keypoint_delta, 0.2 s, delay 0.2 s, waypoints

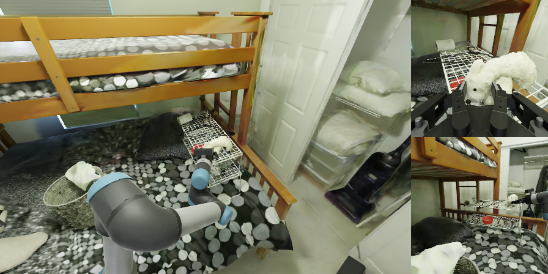R 10 657 743, 11 28 95, 99 -9 -9, 44. Camera 1075, 0 60 80, 100 0 0

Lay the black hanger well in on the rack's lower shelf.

R499504502463505502536499496
